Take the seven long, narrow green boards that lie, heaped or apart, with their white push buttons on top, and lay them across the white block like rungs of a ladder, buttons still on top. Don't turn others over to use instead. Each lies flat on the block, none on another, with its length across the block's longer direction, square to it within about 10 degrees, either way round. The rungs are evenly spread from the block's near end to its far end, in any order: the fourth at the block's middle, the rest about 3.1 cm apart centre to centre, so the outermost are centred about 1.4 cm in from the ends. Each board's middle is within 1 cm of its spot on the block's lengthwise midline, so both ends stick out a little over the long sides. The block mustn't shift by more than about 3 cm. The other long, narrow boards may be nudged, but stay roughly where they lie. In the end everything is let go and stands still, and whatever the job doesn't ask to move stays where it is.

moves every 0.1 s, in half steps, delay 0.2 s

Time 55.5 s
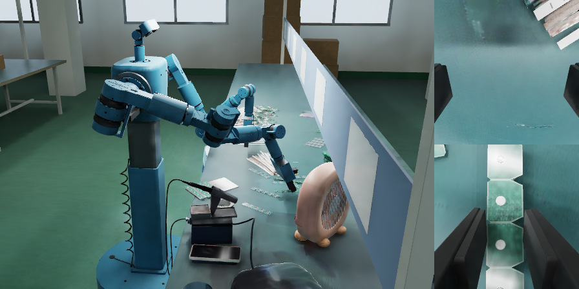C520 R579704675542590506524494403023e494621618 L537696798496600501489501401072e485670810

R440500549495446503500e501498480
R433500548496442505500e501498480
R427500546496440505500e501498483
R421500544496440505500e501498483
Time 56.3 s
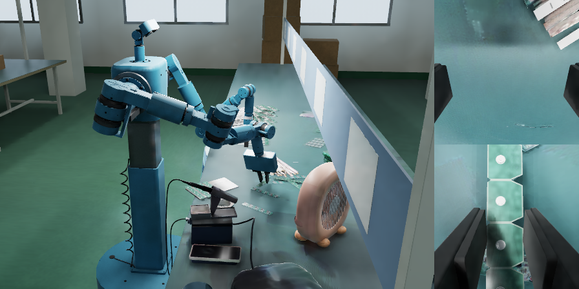C520 R548704695519594529591494459023e494620611 L537696798496600501489501401072e485670810

R404500518503442505500e500496482
R406500512505446504500e501496483
R408498507505450504500e501496483
R412498502505452504500e500496484
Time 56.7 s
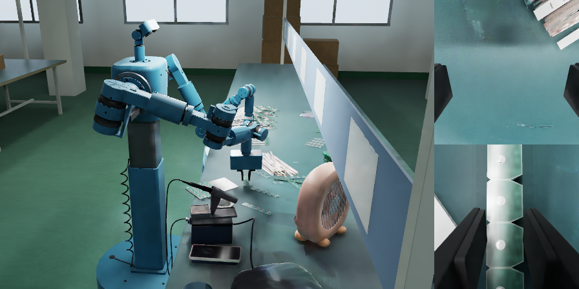C520 R527704700502594535600497503023e494620607 L537696798496600501489501401072e485670810

R418496501506456505500e500498487
R426496498506462505500e500498487
R434496497507468504500e500496487
R444496495506472502500e499496489
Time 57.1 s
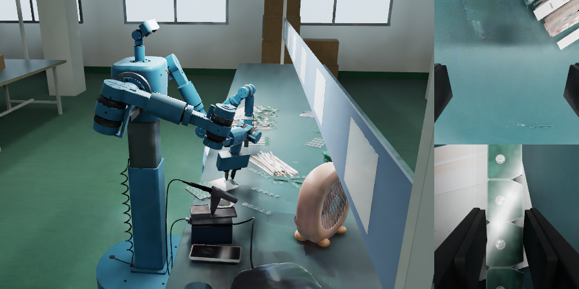C520 R508703701486592537593500537023e495619604 L537696798496600501489501401072e485670810

R455496494505478504500e501498493
R469496497503484503500e500498494
R484498497503492500500e500500497
R494498500e500500497
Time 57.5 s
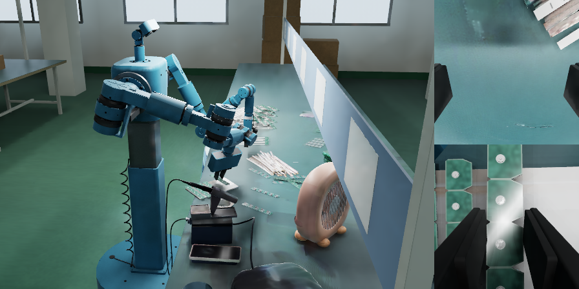C520 R497702700476590537584500554023e494618602 L537696798496600501489501401072e485670810

hold
hold
hold
hold
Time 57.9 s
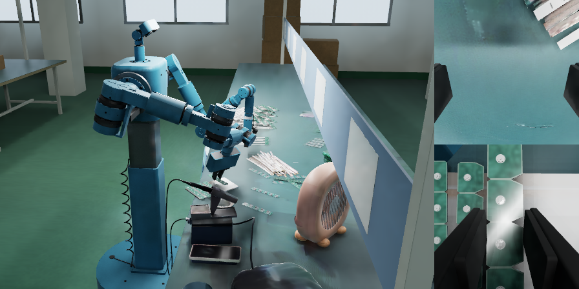C520 R495702700475589537583500556023e494619601 L537696798496600501489501401072e485670810

R503512500502500501500e497512500
R504538498506500505500e488536495
R501546496508500506500e485542493
R498524496e493522496
R497504500
hold
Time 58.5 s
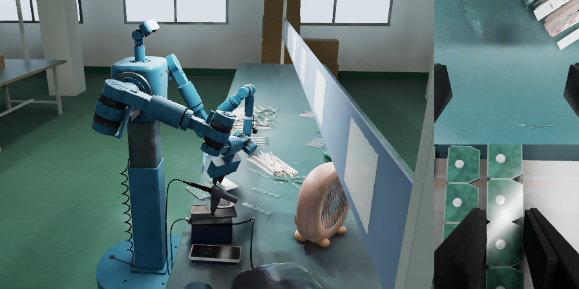C520 R495708699472587540582500557023e493624600 L537696798496600501489501401072e485670810

hold
hold
R503500500500500500514
R502500501500500500511
hold
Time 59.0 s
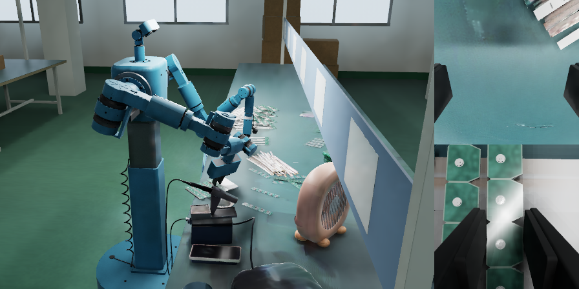C520 R495709699472587541582500557026e493624600 L537696798496600501489501401072e485670810

hold
hold
hold
hold
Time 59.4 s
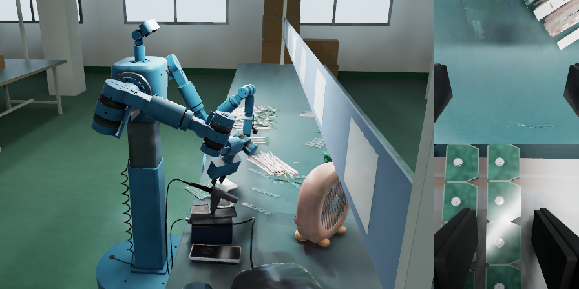C520 R495709699472587541582500557034e493624600 L537696798496600501489501401072e485670810

R500492500
R498484499
R500482500500500500504
R502482501
R503480500
R500480500
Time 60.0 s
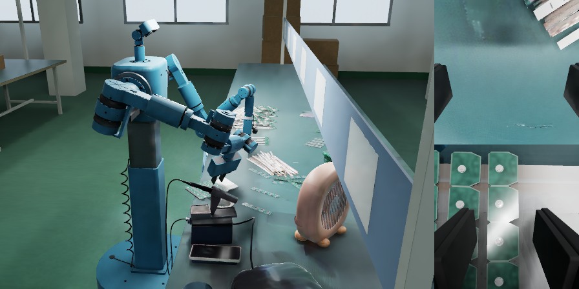C520 R495706700472587541582500557037e493623600 L537696798496600501489501401072e485670810

R500488500
hold
hold
hold
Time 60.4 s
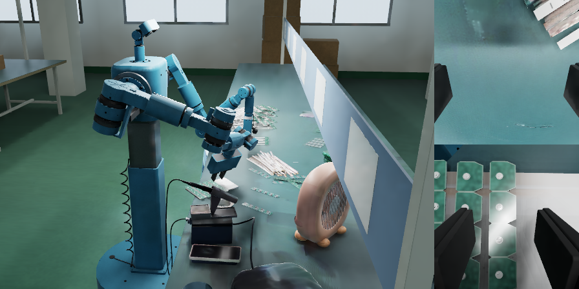C520 R496703700472587541582500557038e494620599 L537696798496600501489501401072e485670810

R512492479498500499500e502490486
R539466426493500496500e503460450
R567430361488500493500e499424408
R580394314486502491500e485396375
R571364294486502491500e466382360
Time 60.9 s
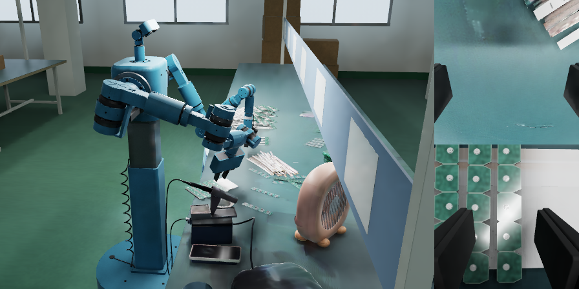C520 R501698688473589537582501557038e493614592 L537696798496600501489501401072e485670810

R549350298489502491500e447382364
R526354323494502492500e435394378
R508380363496502492500e436420405
R500426419500502494500e457452443
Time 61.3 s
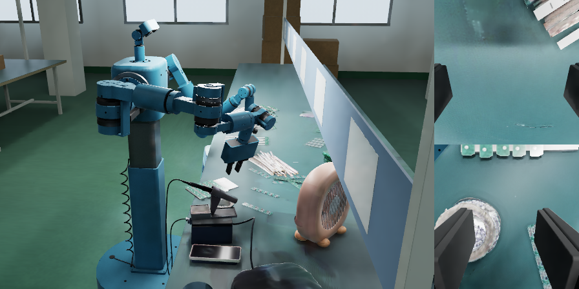C520 R512670647478593529582502557038e487592566 L537696798496600501489501401072e485670810

R500472469e481482479
R501494493
hold
hold
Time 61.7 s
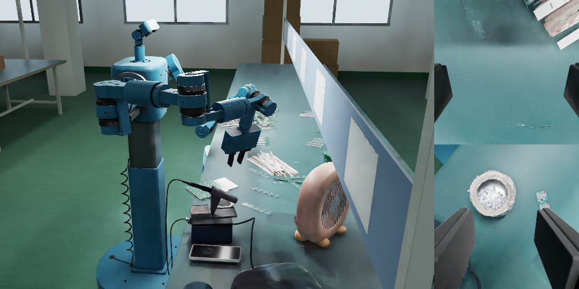C520 R513656632482594529583499556038e478582554 L537696798496600501489501401072e485669810

hold
L506502492e503498497
L526506469498502496500e507494488
L550510437496504489500e515490476
L570512407496506486500e521484463
L582512384496508483500e527478452
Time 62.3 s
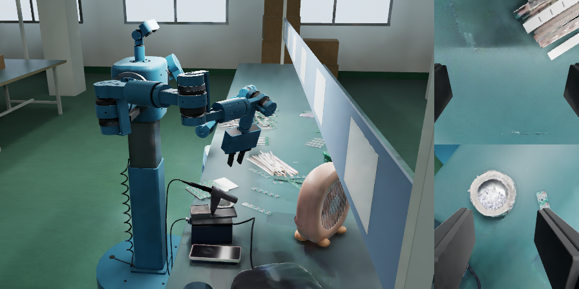C520 R513656632482594529583499556038e478582554 L541697793499600500488500401072e487669808

L589510366494510479500e529472446
L591506352494510476500e530468442
L588502342495512475500e530464439
L580496340496514473500e529462438
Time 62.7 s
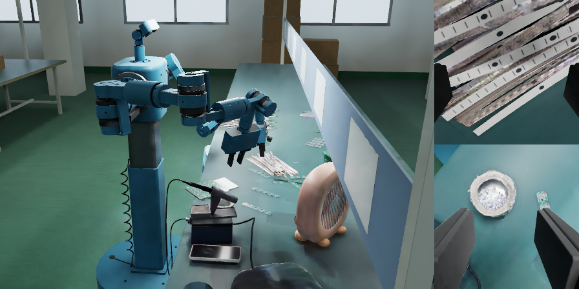C520 R513656632482594529583499556038e478582554 L559700767513599495482498402072e492664799

L570490345495514472500e525462440
L560486354493514474500e519462443
L547484372495514478500e517464449
L536484395498512480500e513468456
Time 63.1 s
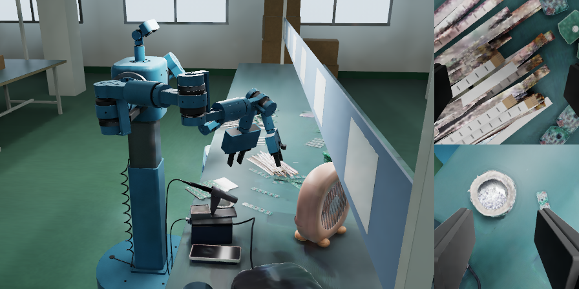C520 R513656632482594529583499556038e478582554 L576699734532594489473498404072e497656786

L525486424497510485500e509476468
L513490456498506490500e504486483
L506496484e502494494
hold
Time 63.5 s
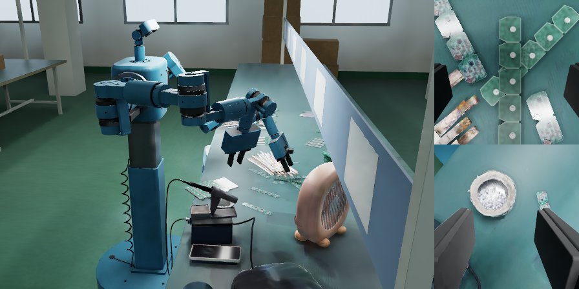C520 R513656632482594529583499556038e478582554 L583696714543589483465499406072e500651778

hold
hold
hold
L500500500500500500465
L498500499500500500465
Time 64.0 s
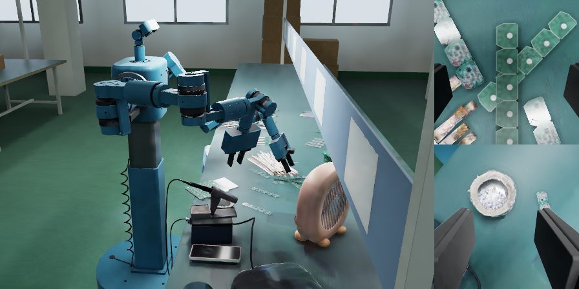C520 R513656632482594529583499556038e478582554 L584696713544588483464500407072e500650778

L498500499500500500477
L500500500500500500493
hold
hold
